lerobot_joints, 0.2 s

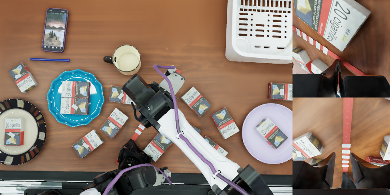R joints 43 120 92 -56 10 77, 301 -18 46, 19 -6 -98, -56 -83 -6, 34. L joints -68 94 39 -8 -18 45, 184 45 15, 44 -29 -85, -83 24 -51, 0. Camera 278 -22 844, 8 2 -100, 0 -100 -2
{"right_j1.pos": 43.3, "right_j2.pos": 120.1, "right_j3.pos": 92.0, "right_j4.pos": -55.6, "right_j5.pos": 10.1, "right_j6.pos": 76.7, "right_grip.pos": 39, "left_j1.pos": -68.0, "left_j2.pos": 93.5, "left_j3.pos": 39.2, "left_j4.pos": -8.5, "left_j5.pos": -17.8, "left_j6.pos": 45.1, "left_grip.pos": 0}

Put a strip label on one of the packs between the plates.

{"right_j1.pos": 43.0, "right_j2.pos": 123.1, "right_j3.pos": 91.2, "right_j4.pos": -54.5, "right_j5.pos": 9.8, "right_j6.pos": 77.0, "right_grip.pos": 40, "left_j1.pos": -67.6, "left_j2.pos": 93.7, "left_j3.pos": 39.5, "left_j4.pos": -9.3, "left_j5.pos": -16.9, "left_j6.pos": 44.8, "left_grip.pos": 0}
